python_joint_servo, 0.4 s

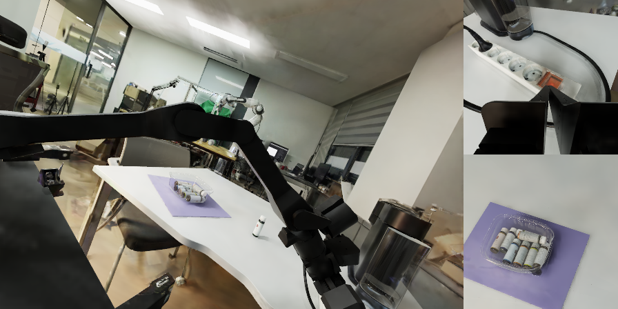R joints -42 154 122 -6 -2 9, 514 -452 69, 61 -50 -61, -71 -69 -14, 0. Camera -10 -404 305, 83 55 -9, 54 -75 39
arm.servo_j([-0.732, 2.686, 2.124, -0.097, -0.041, 0.153])
arm.gripper.move(0.000)

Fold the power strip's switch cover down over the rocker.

arm.servo_j([-0.742, 2.647, 2.045, -0.044, -0.075, 0.101])
